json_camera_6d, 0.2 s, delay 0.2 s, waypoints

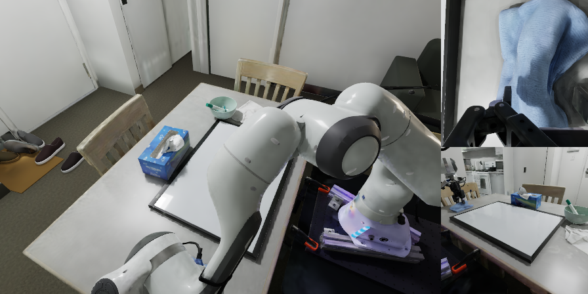R -100 391 700, 29 38 88, -28 91 -30, 70. Camera 799, 0 -70 -71
{"arm": {"position": [-0.100, 0.391, 0.700], "rotation": [0.915, 0.155, -0.372, -0.277, 0.913, -0.301], "gripper": 0.070}}

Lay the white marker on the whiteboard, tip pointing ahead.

{"arm": {"position": [-0.099, 0.387, 0.700], "rotation": [0.916, 0.152, -0.372, -0.277, 0.910, -0.309], "gripper": 0.071}}
